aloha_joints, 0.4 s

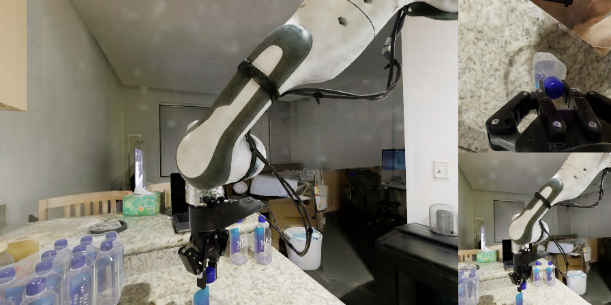R joints 11 -8 -3 -145 0 137 2, 445 69 162, -1 0 -100, -14 99 0, 31. Camera 111 324 434, 71 -70 1, -70 -71 -2
[0.200, -0.138, -0.047, -2.524, -0.005, 2.397, 0.035, 0.35]

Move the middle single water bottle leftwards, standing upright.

[0.200, -0.143, -0.048, -2.526, -0.001, 2.397, 0.032, 0.07]
